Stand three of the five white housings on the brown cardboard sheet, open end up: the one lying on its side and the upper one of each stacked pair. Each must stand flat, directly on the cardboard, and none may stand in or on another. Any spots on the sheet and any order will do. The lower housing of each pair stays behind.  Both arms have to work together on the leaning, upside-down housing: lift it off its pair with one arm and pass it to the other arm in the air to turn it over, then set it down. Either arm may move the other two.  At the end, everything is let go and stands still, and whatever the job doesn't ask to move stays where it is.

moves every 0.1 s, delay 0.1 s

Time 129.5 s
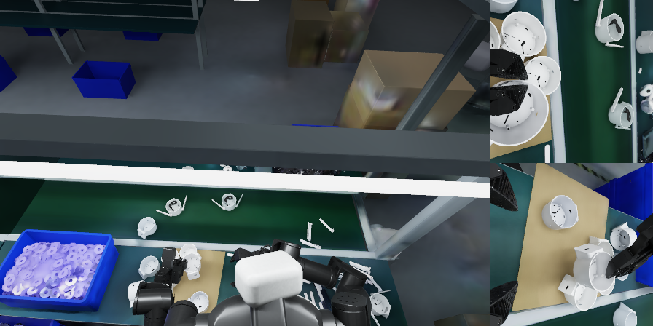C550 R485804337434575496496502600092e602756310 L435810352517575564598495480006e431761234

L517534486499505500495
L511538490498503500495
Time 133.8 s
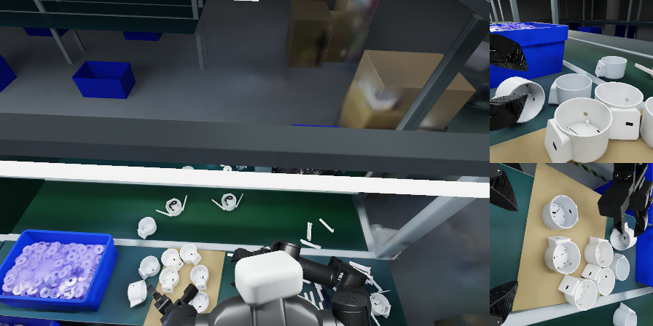C550 R485804337434575496496502600092e602756310 L395816324431544557532590470031e418748227

L487509495499500511500
L493507497499500506500e511507498
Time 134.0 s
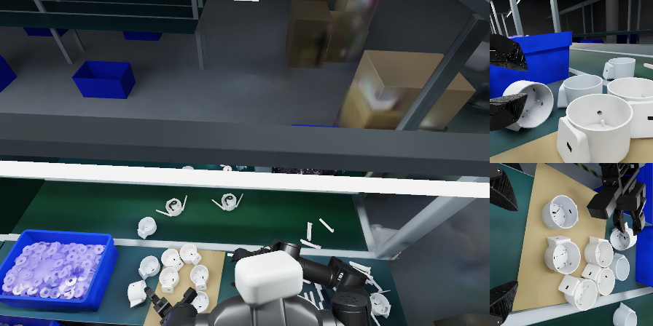C550 R485804337434575496496502600092e602756310 L390818322426535557521593469031e420751228

L497503499e509504497
L500504497
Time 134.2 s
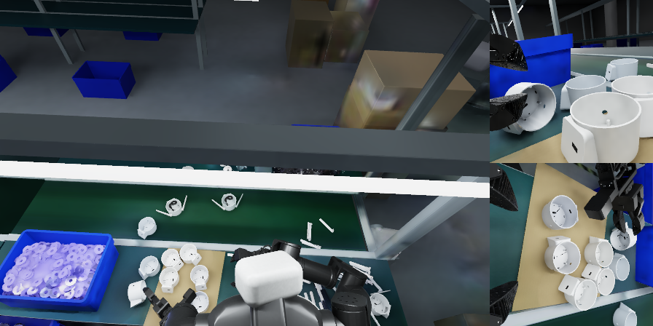C550 R485804337434575496496502600092e602756310 L389818322425533557518593469031e421752228

L501502499
L501502499
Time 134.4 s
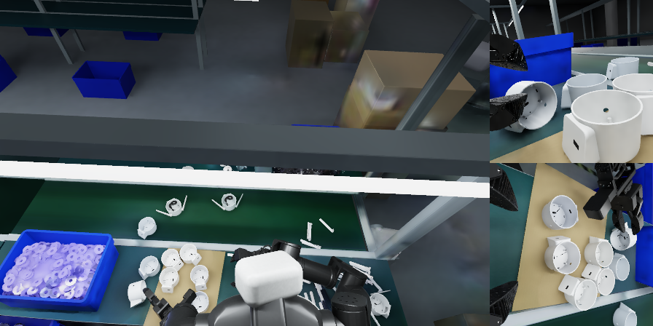C550 R485804337434575496496502600092e602756310 L390819322425534557518593469031e422752227

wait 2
L497503502
L493505505
L486506511500500501500
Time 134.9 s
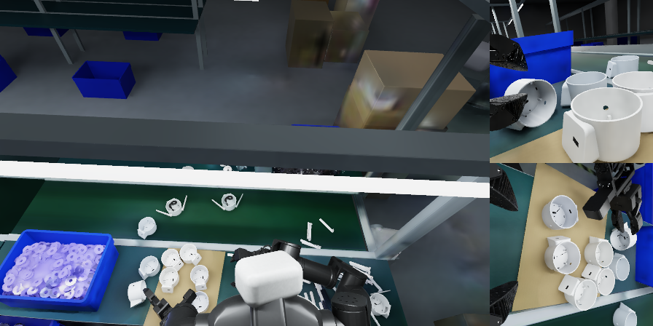C550 R485804337434575496496502600092e602756310 L389820322425534557519593468031e422752228

L481507515
L477508518500500502500
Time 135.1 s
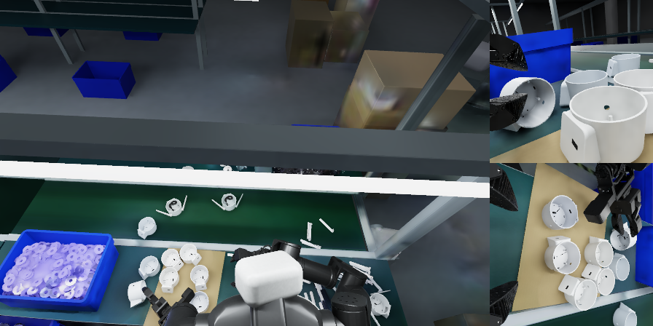C550 R485804337434575496496502600092e602756310 L385822325425534557519593468031e421753230

L476509520e499508514
L479507517e500507511
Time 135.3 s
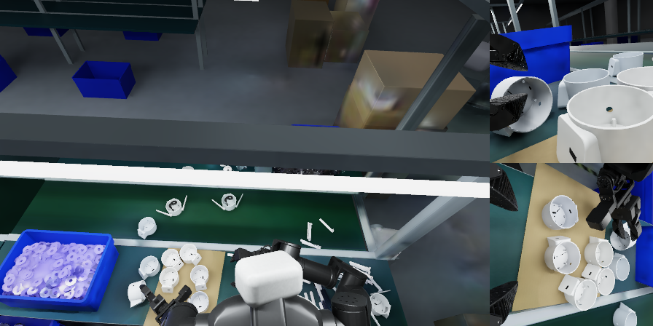C550 R485804337434575496496502600092e602756310 L381824329425534557517593468031e420754233

L483505512
L489503508500500501468
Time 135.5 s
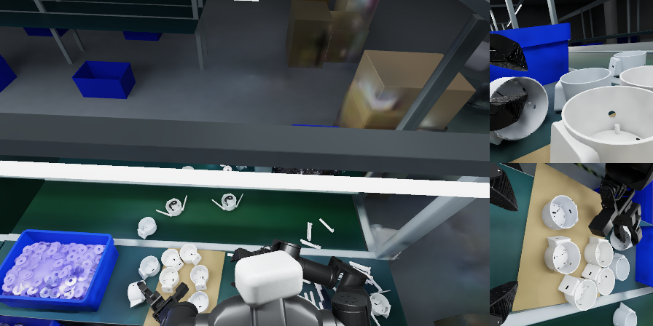C550 R485804337434575496496502600092e602756310 L378826331425534557517593468031e420755234

L492500506500500501468
L496500503500500500478
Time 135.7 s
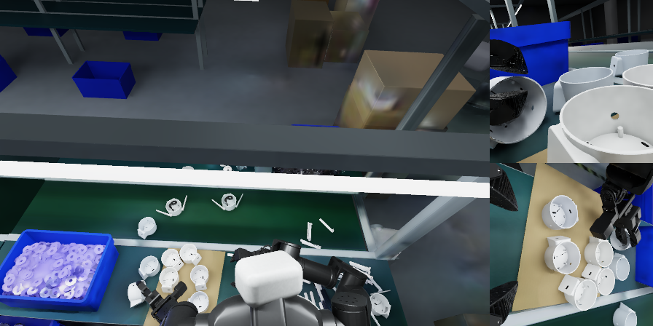C550 R485804337434575496496502600092e602756310 L376826332425533557517593468016e420755235

L498501501500500500491
L498501500500500500491
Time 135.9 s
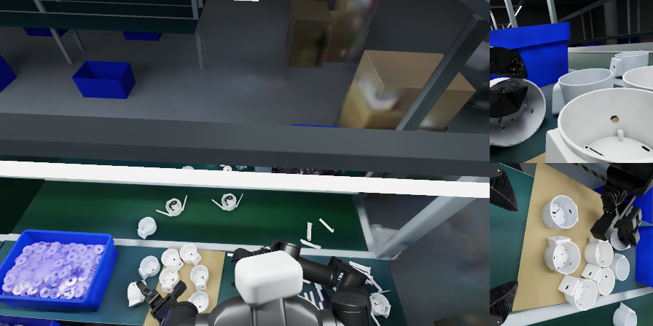C550 R485804337434575496496502600092e602756310 L376826332425533557516593468010e419755236

L498501500500500500491
L498501500
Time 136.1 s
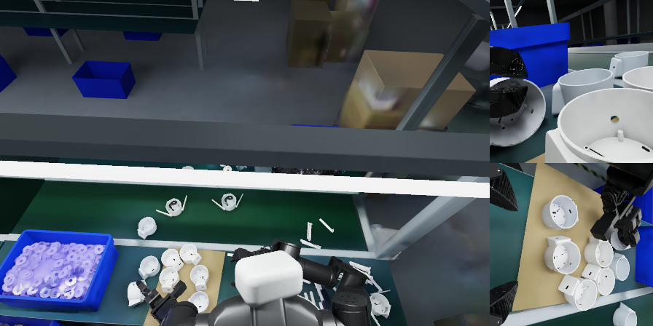C550 R485804337434575496496502600092e602756310 L376826332425532557516594469010e419755236

L499501499
hold
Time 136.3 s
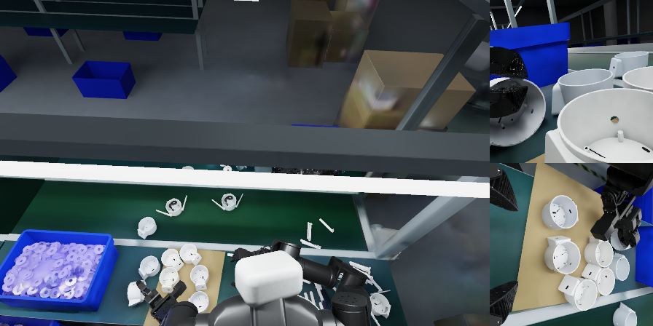C550 R485804337434575496496502600092e602756310 L376826332425532557516594469010e419755236

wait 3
L499498499
L499494499
L500485499500499499491
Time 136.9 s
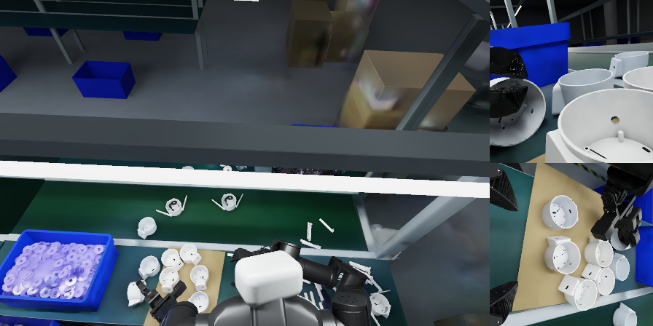C550 R485804337434575496496502600092e602756310 L376825332425533557517593468010e419755235

L501477501501499498491
L502470502503499497491
